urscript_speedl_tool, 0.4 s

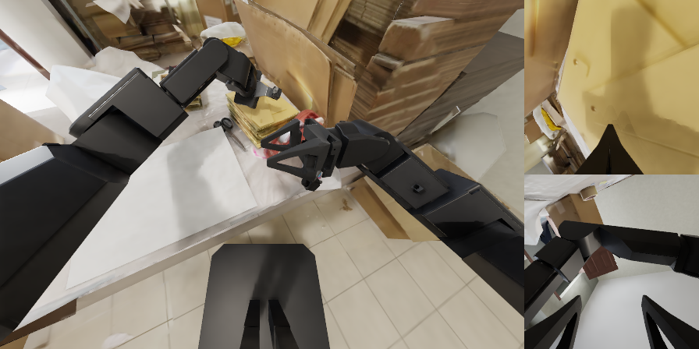R 17 195 159, -99 0 -16, 15 -34 -93, 59. L -21 317 502, 23 77 59, -27 64 -72, 0. Base. Camera 438, 1 86 50, 100 -2 0

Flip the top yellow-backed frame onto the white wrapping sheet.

speedl(in_tool([0.000, 0.000, 0.000, 0.00, 0.00, 0.00]), a=5) # right
rq_move(103) # right
speedl(in_tool([-0.001, 0.016, 0.022, -0.02, -0.02, -0.01]), a=5) # left
rq_move(255) # left
set_base([0.000, 0.000, 0.000])
